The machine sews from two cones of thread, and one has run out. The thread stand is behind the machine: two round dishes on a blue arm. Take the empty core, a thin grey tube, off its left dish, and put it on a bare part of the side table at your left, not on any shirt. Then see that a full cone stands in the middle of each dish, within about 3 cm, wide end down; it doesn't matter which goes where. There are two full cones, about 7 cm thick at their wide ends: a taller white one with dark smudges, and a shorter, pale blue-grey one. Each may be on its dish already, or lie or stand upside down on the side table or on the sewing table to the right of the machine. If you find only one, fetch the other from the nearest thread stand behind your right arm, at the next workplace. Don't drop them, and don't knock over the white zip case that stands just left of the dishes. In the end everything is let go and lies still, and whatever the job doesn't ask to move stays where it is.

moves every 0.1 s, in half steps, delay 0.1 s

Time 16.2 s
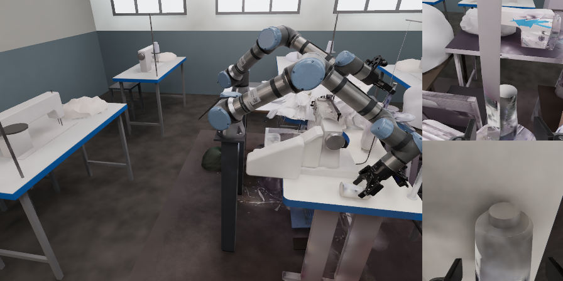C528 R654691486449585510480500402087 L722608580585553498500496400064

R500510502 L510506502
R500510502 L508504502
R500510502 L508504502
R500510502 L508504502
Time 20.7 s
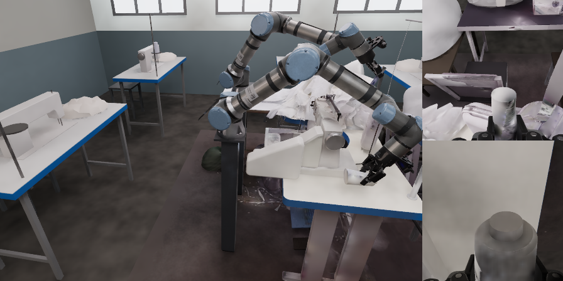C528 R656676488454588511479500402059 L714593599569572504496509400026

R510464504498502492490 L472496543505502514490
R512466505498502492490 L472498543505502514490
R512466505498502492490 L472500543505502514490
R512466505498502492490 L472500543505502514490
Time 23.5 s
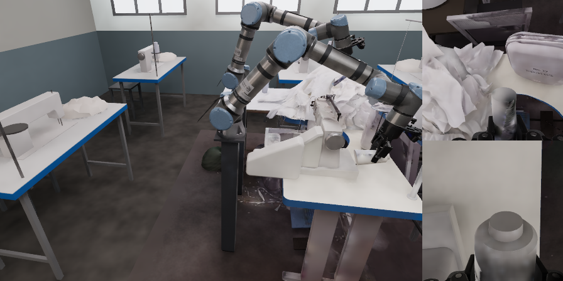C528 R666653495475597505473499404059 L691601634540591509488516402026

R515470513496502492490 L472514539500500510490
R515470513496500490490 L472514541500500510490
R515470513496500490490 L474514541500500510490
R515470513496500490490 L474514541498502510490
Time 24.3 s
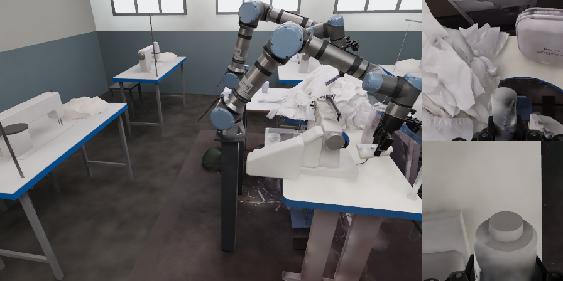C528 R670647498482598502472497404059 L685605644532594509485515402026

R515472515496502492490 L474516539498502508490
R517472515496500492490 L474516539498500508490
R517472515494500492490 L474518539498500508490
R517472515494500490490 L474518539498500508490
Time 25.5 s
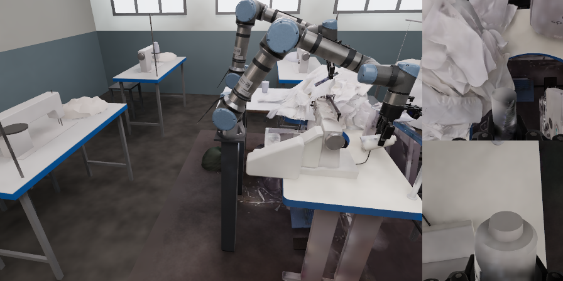C528 R675640504491600496470493405059 L676612657523597508483512402026

R515474517494502492490 L476520537498502506490
R515474517496502490490 L476520537498502506490
R515474517496502490490 L476520537498500506490
R515474517496502490490 L476520537498500506490
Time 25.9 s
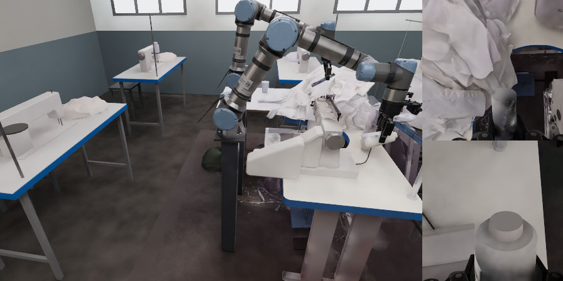C528 R677637506494600494470492405059 L673615662520598508482511402026

R515474517494500492490 L476520537498500506490
R515474517494500492490 L476520537498500506490
R515474519494500492490 L476520537496502506490
R515474519494502492490 L476520537496502506490
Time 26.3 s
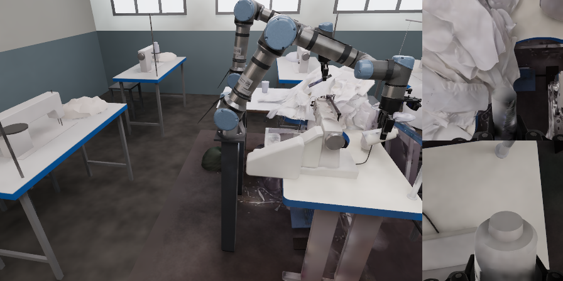C528 R678635508497600492469491405059 L671618666517598507482511402026

R515474519496502492490 L476520537496502506490
R515474519496502492490 L476522537
R513474519496502492490 L478522537
R513474519494502490490 L478522535498500504490
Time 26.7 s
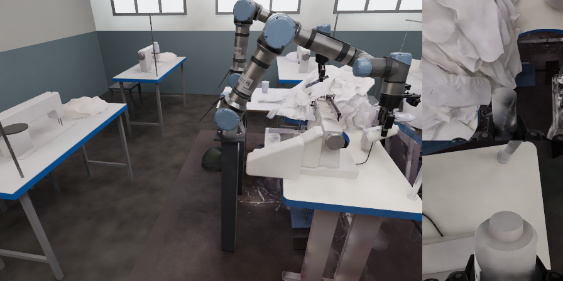C528 R680632511500599489468490406059 L668620671514599506481509402026

R513474519494500490490 L478522535
R513474519494500490490 L478522535498500504490
R515476519494500492490 L476522537498500506490
R515476519496502492490 L476522537496502506490
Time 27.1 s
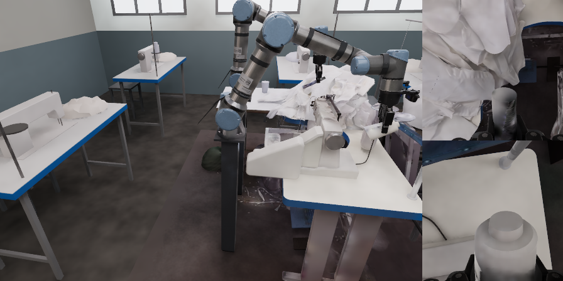C528 R682630513503599487468489406059 L665623675513599506480508402026

R515476519496502492490 L476522537496502506490
R515476519496502492490 L476522537
R513474519496502492490 L476522535
R513474519494502492490 L478522535498500504490
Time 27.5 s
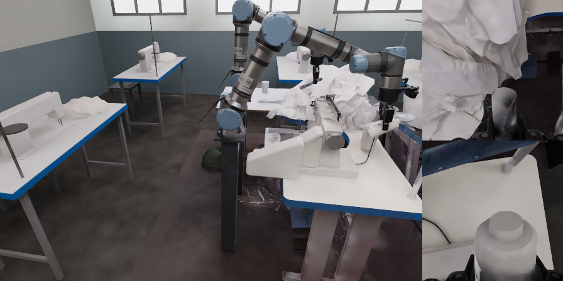C528 R683628516506599485467488406059 L662626680510599505480507402026

R513474519494500492490 L476522535
R513476519494500490490 L476522535
R513476519496500490490 L476522535498500504490
R513476519496502490490 L476522537
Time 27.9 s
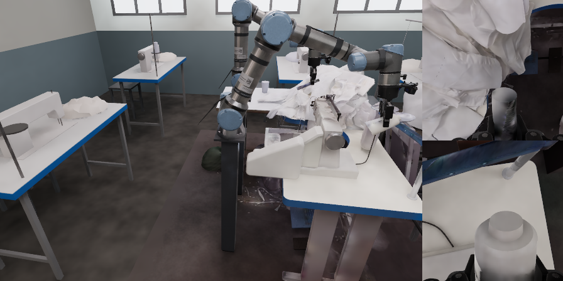C528 R685626518509598483466487407059 L660629684508600505479506402026

R513476519496502492490 L478522537498500504490
R513476521496502492490 L476520537
R513476521496502492490 L476520535498500504490
R515476521494502492490 L476520535
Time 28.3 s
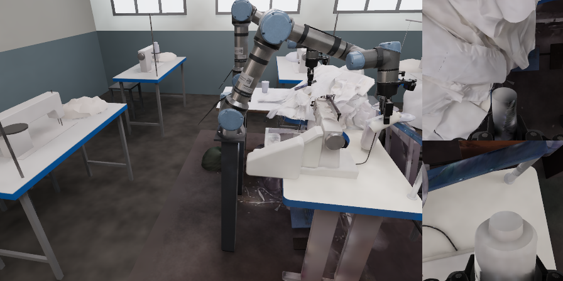C528 R687623521512597481465486407059 L656632689506600504479505402026

R515476521494502492490 L476522535498500504490
R513476521494500490490 L476522535
R513476521496500490490 L476522535498500504490
R513476521496500490490 L476522535
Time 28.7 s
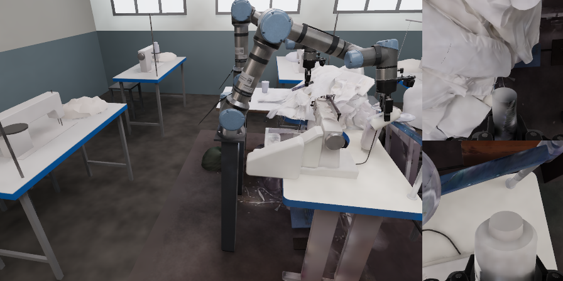C528 R688621523515597479464485408059 L654635693505600504479505402026

R513476519496502492490 L476522535498502504490
R513476519496502492490 L476522535
R513476521496502492490 L476520535498500504490
R513476521496502492490 L474520535
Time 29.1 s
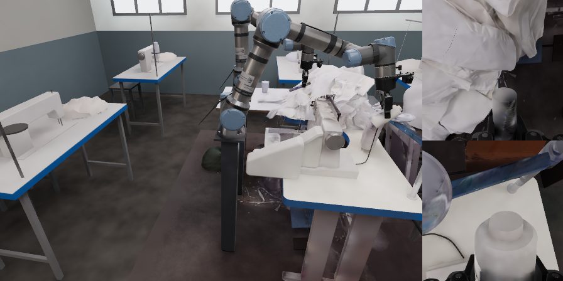C528 R690619526518596477463485408059 L651638697503600503479504402026

R513476521496502492490 L474520535498500504490
R513476521496500490490 L474520535
R513476521496500490490 L474522535
R513476521496500490490 L474522535500500504490
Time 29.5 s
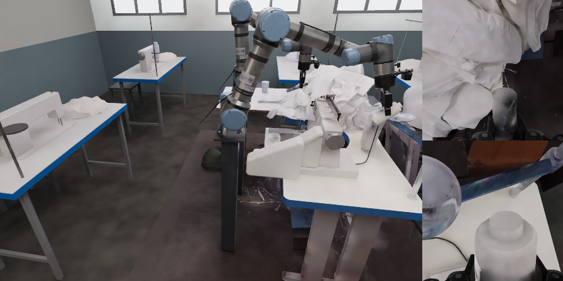C528 R691617529521594475462484409059 L647641702501600503479503402026

R513476521496502492490 L476522535
R513476521496502492490 L474522535
R513476521496502492490 L474520535500500504490
R513476521494502492490 L474520535
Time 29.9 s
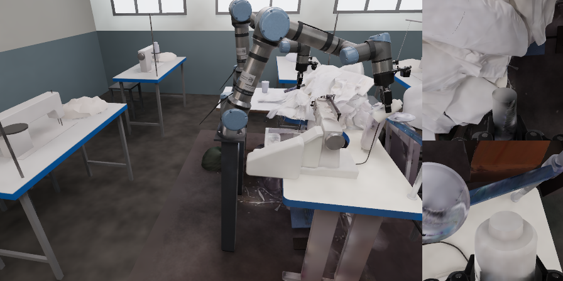C528 R693615531523593473462484409059 L645643706499600503479503402026

R513476521494502490490 L474520535500500504490
R513478521496502490490 L474520537
R513478521496502490490 L474520537500500504490
R513478521496500490490 L474522537
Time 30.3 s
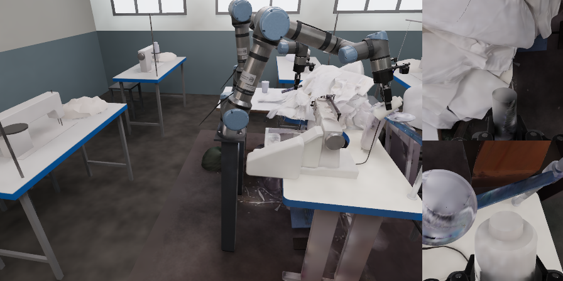C528 R694613534527592471460483410059 L641646711498600503479503402026

R513476521496500492490 L474522535500500504490
R513476521496500492490 L474522535
R513478521496502492490 L474520535500500504490
R513478521496502490490 L474520535
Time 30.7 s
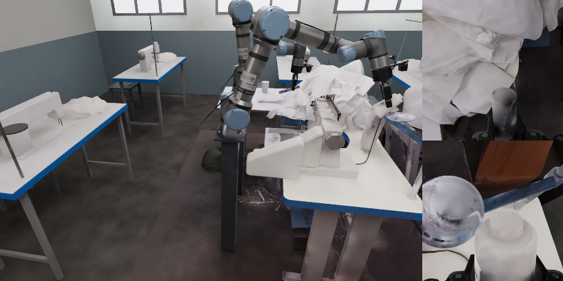C528 R696611537529590469460482410059 L638649715496600503478502402026

R513478521496502490490 L474520535500500504490
R515478523496502490490 L474520535
R515478523496502490490 L474522535500500504490
R515478523496502490490 L472522535500500504490
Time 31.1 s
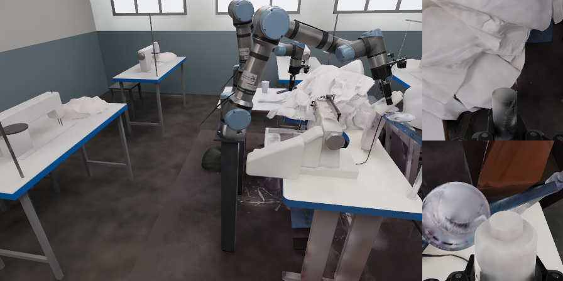C528 R697609539532589467458482411059 L635651719494600503478502402026

R515478521496500490490 L472522535500500504490
R515478521496500490490 L472520535502498504490
R515480521496500490490 L474520535502498504490
R515480521496502490490 L474520535502498504490
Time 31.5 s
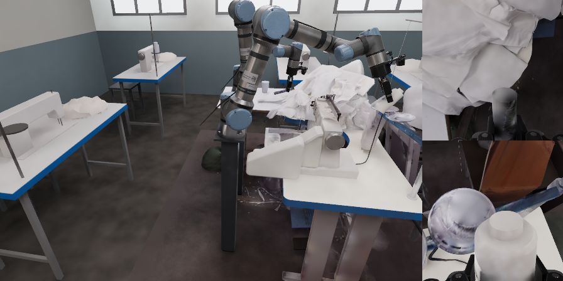C528 R699607542535587466458482411059 L632654723492600504479502402026

R515480521496502490490 L474520535500500504490
R515480521496502490490 L474520537500500506490
R515480521496502490490 L474520537
R515480521496502490490 L474522537
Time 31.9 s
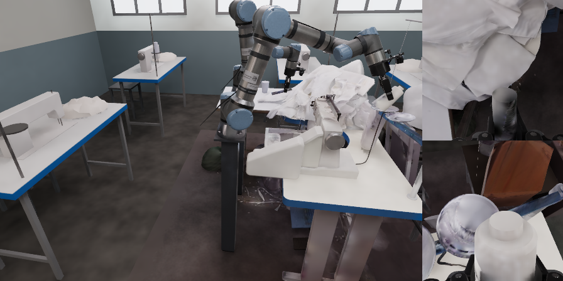C528 R701606545538585464456482412059 L629656728490599504479502402026

R515480521496502490490 L472522535502500504490
R517480523496502490490 L472522535502500506490
R517480523498500490490 L472522535
R517482523498500490490 L474522535
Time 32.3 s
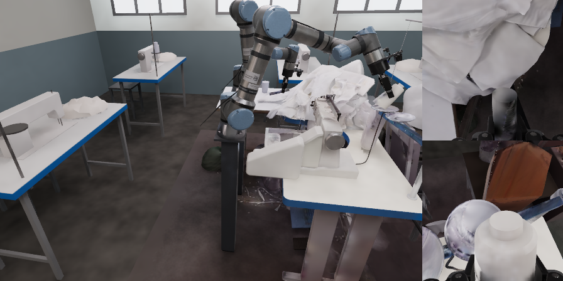C528 R703604548541583462455482412059 L625659732488599505479502402026

R517482521498500490490 L474522535500500506490
R517484521496502490490 L474522537
R517484521496502490490 L474522537500498506490
R519486521496502490490 L472522537
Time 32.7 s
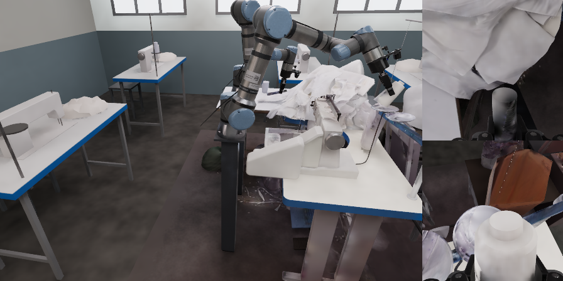C528 R705602550544581461454483413059 L622661736486599505479502402026

R519486521496502490490 L472522535500498506490
R519488521498502490490 L474522535
R519488521498502490490 L474522535502500506490
R519488521497502488490 L474520537
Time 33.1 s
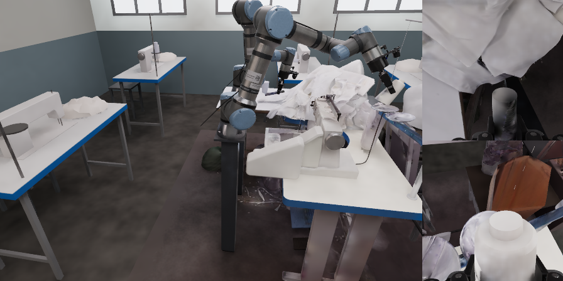C528 R707601553547578459453483413059 L619664741483598505479502402025

R519488521497502488490 L474520537502500506490
R519488521497502488490 L474520537
R517488521498502490490 L474520537500500506490
R517488521498502490490 L474522537
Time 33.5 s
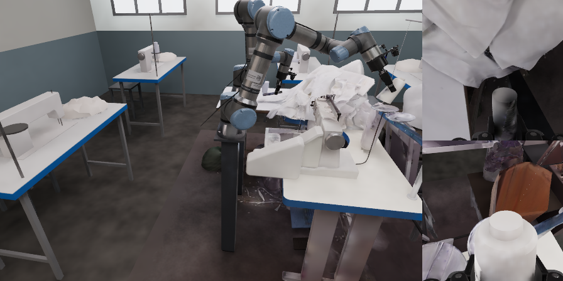C528 R709600556550576458452484414059 L616666745481598506479502402025

R517488521498502490490 L474522537500500506490
R519490519498500490490 L474522537
R519490519497500488490 L476520537502498506490
R519490519497502488490 L476520537502498506490
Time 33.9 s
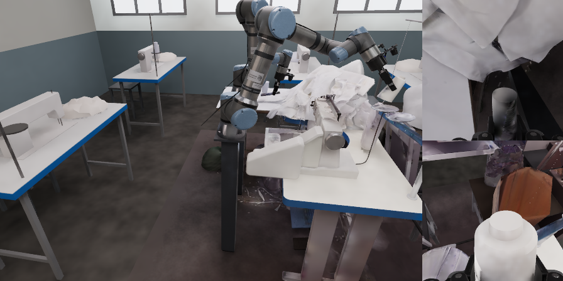C528 R712599558553573457451485414059 L613669750479598506479502402025

R517492519497502488490 L476520539502498506490
R517492519497502488490 L476520539
R517492519498502490490 L474520539500500506490
R517492519498502490490 L474520539
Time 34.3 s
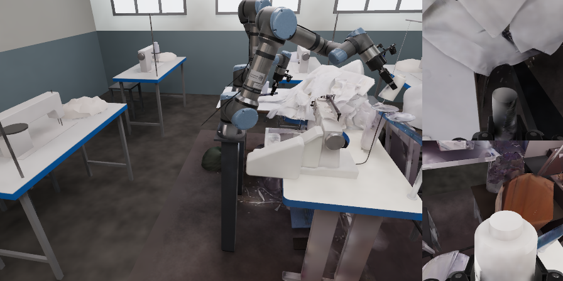C528 R714598561556570456449487415059 L610671754477597507480502402025

R517492519498502490490 L474520537500500506490
R517492517498502490490 L474522537
R517492517497502488490 L476522537500498506490
R517494517497502488490 L476522537
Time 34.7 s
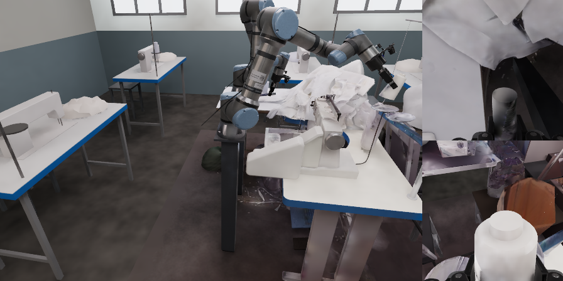C528 R716598563558568455448488415059 L607674759474596507480502402025

R517494517499502488490 L474522537500498506490
R515496517499502488490 L474522537500498506490
R515496517500502490490 L474522537502500506490
R515496517500502490490 L474520537
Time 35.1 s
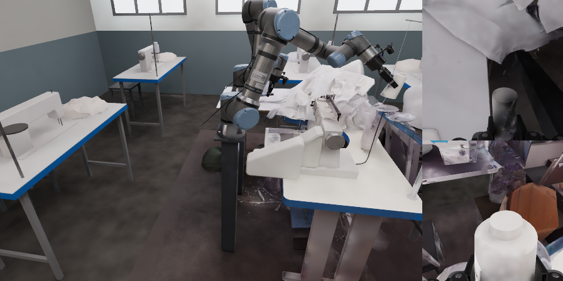C528 R718597565561564454447490416059 L604677764472596507480502402025

R515496517498502490490 L474520535502500506490
R515498517498502490490 L474522535
R515498517499502488490 L474522535500498506490
R515500517499502488490 L474524535500498506490
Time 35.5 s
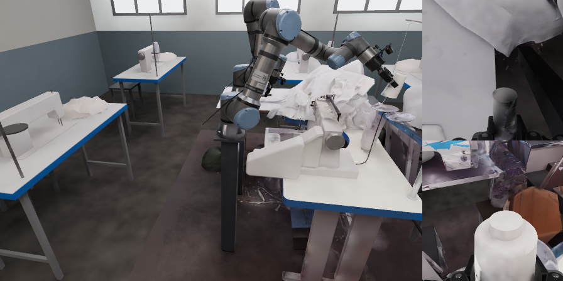C528 R719597567563562453446491416059 L601679768470595508480502402025

R513502517499502488490 L472524535500498506490
R513502517500502490490 L472524533
R513502515500502490490 L472524533500498506490
R513502515500502490490 L472524533
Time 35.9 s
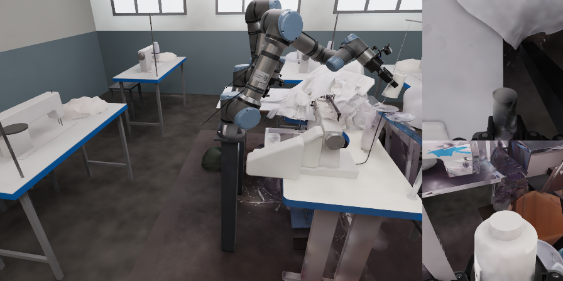C528 R721598570566558453445494417059 L597682773467594508481502402025

R513502515500502490490 L474522533500498506490
R511506516500502490490 L474524533
R509508514500502490490 L473526531500500506490
R509510512500502490490 L473528531
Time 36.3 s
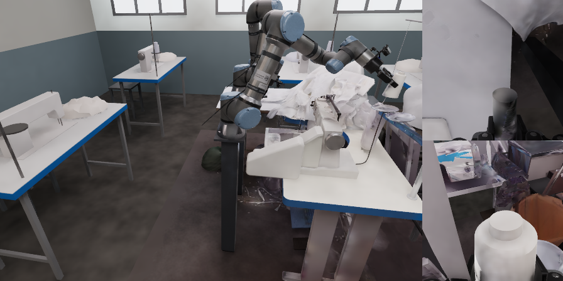C528 R722598572568556452444496417059 L594684776465593508482501402025

R509512512500502492490 L473528531500500506490
R509512512500502492490 L473528531
R509512512500502492490 L471530529500498506490
R507512512500502492490 L473530531
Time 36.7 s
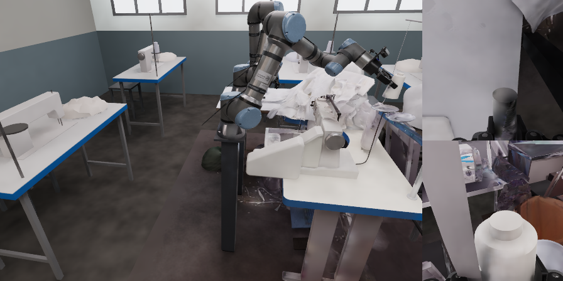C528 R724600573569553451444498417059 L591688780462592508482501402025

R506512510500502492490 L473528529500498504490
R506516508500500494490 L475532527
R504518506 L479534523500498504490
R504520504 L481534519
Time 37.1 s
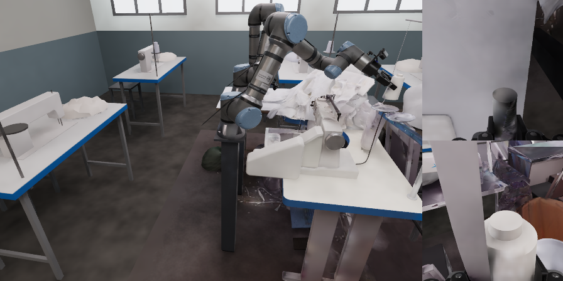C528 R724602575571551451443499418059 L587692784461592508482501402025

R502520502 L485534517
R502520502500500498490 L487532515
R502518502 L487530513500500502490
R502516502 L489526513
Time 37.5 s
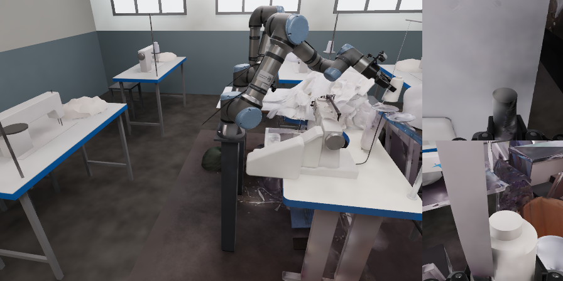C528 R725604575571551451443500418059 L586696785460591507483500401025

R502514502 L490524510
R500512500 L492520510
R500512500 L494518506
R500510500 L496518504
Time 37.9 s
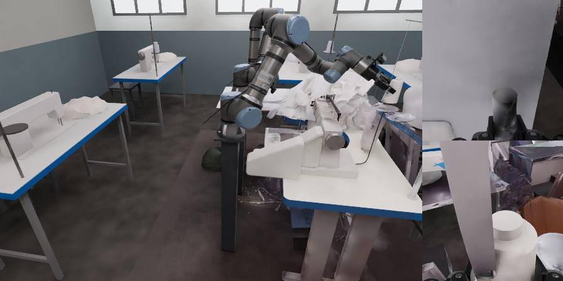C528 R725606575571551451443500418059 L584699786459591507483500402025

R500510500 L498518504
R500510500 L500516502
R500508498 L500516502
R500508498 L500514502
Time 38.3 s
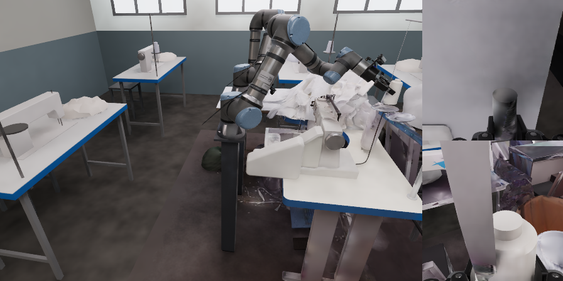C528 R725608575571550451443500417059 L584701787459591507483500402025

R500506498 L500512502
R500506498 L500512502
R500504498 L500510502
R500504498 L500510502
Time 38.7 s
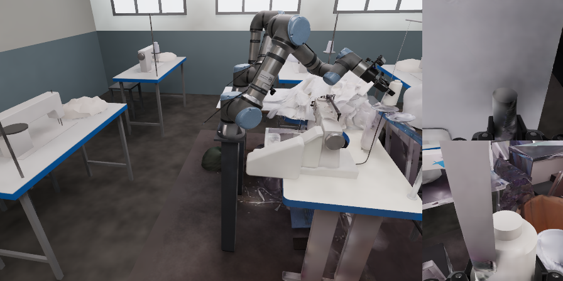C528 R725609575571550451443500417059 L584702787459591507483500402025

R500504498 L500508502
R502504498 L500508500
R502504500 L500508500
R502504500 L502508500
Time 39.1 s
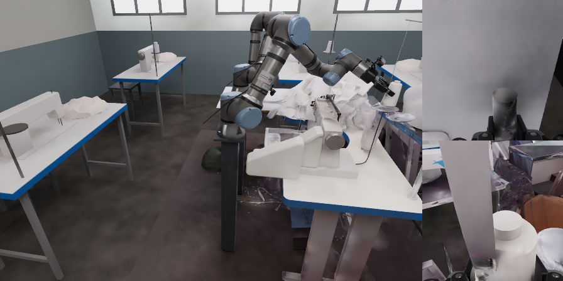C528 R725610575571550451443500417059 L584703787459591507483500402025

R500504500 L502508502
L502508502
R500502498 L502508502
R500502498 L500508502
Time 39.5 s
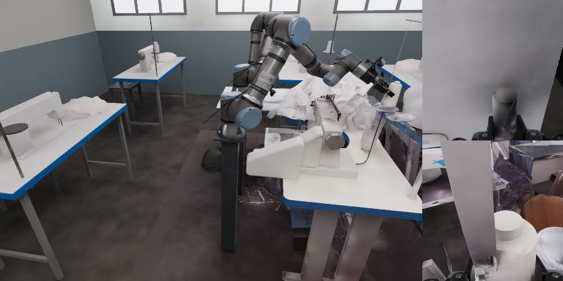C528 R725611575571550451443500417059 L584704787459591507483500402025

L500506500
L500506500
hold
hold
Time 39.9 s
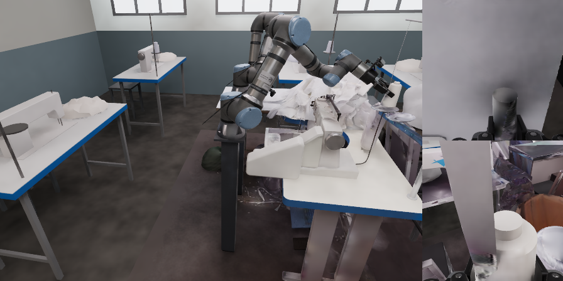C528 R725611575571550451443500417059 L584705787459591507483500402025

hold
hold
hold
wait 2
R500502500 L502500500500500502530
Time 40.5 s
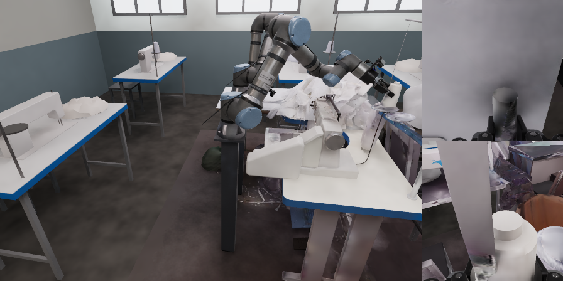C528 R725611575571550451443500418059 L584705787459591508483500402025

R500504500 L502500500500500502529
R500506502 L502500500500500502530
R500508502 L500498500500500502530
R500510500 L500498500500500500528
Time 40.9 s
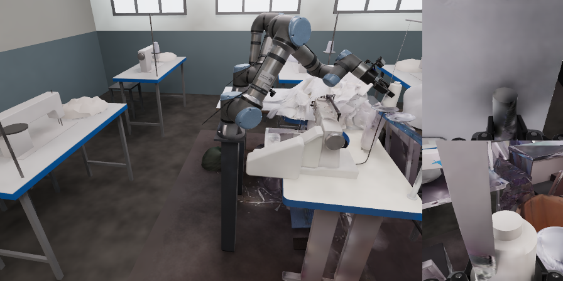C528 R725611575571550451443500418059 L584706787458591507483500402033

R500510500 L500498500500500500514
R500512500
R500512500
R500512500
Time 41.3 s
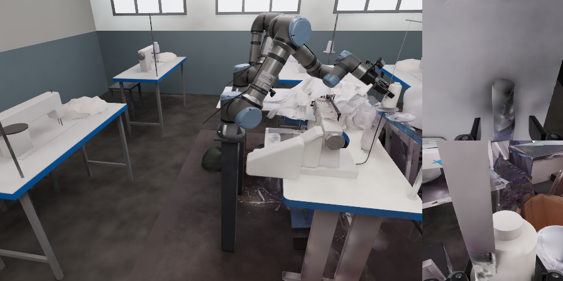C528 R725612575571550451443500418059 L584705787458591507483500402055

R500512500
R500508502
R500508502
R498508502
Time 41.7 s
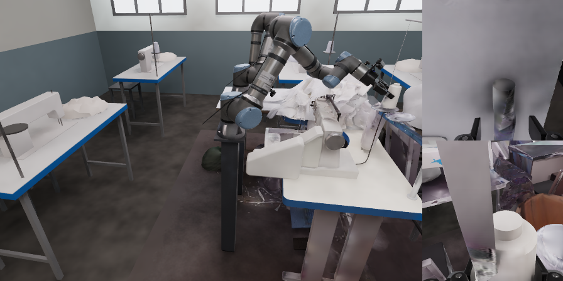C528 R725613575571550451443500418059 L584705787458591508483500402055

R498510500
R498510500
R500512500
R500512500
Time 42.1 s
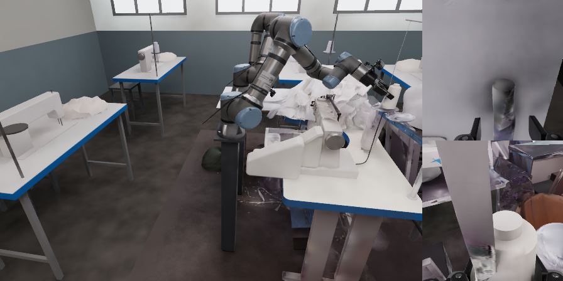C528 R725614575571550451443500418059 L584705787458591508483500402055

R500512502
R500510502
R500510502
R500510502
